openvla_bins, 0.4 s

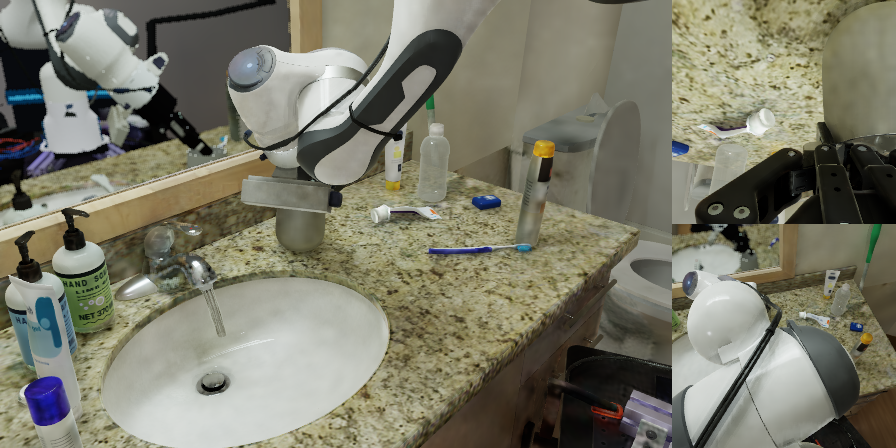R -24 -48 1041, 23 43 87, -94 -12 31, 7. Camera 527, 0 -89 -45

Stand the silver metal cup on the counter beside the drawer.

128 128 128 128 127 128 103
